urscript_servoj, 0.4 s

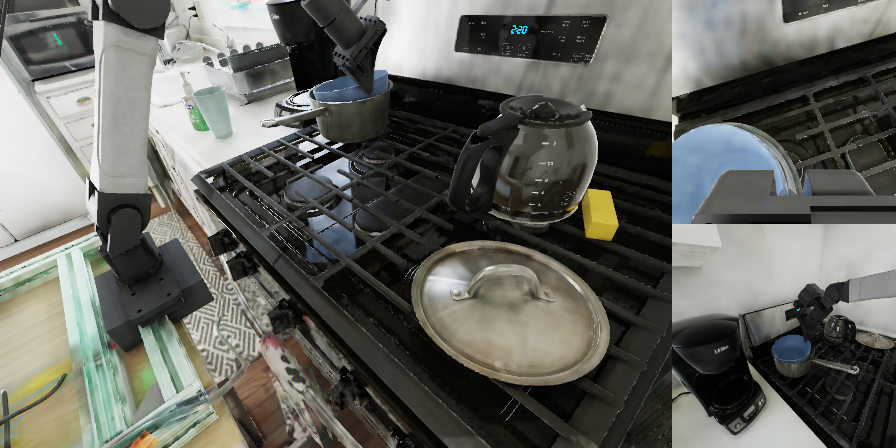R joints 6 119 109 -42 14 19, 514 24 148, 61 -18 -77, -31 -95 -2, 2. Camera 54 -497 352, 43 66 -62, 78 -62 -12
servoj([0.0973, 2.0819, 1.8944, -0.7360, 0.2383, 0.3372])
rq_move(247)

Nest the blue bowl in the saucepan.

servoj([0.1052, 2.0738, 1.8440, -0.7189, 0.2635, 0.3270])
rq_move(255)
